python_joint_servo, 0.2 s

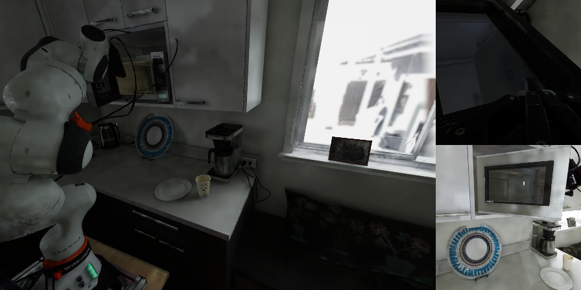R joints 65 -50 -28 -119 3 133 -119, 416 225 642, 44 77 -46, -22 -41 -89, 0. Camera -188 -683 644, 86 36 -36, 38 -92 -2
arm.servo_j([1.141, -0.868, -0.489, -2.079, 0.055, 2.320, -2.078])
arm.gripper.move(0.000)

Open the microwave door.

arm.servo_j([1.110, -0.875, -0.403, -2.142, 0.055, 2.370, -1.998])
